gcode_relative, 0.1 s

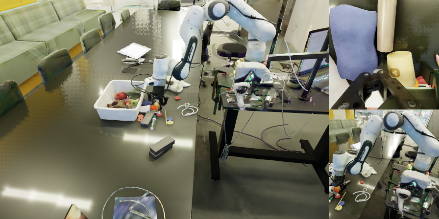R 606 280 22, 9 10 -99, -95 31 -6, 57. Camera 386 1437 833, 12 -81 -58, -99 -14 0

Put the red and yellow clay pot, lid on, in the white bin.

G91 G1 X0.0 Y0.0 Z0.0 A0.2 B0.2 C-0.1 S17.1
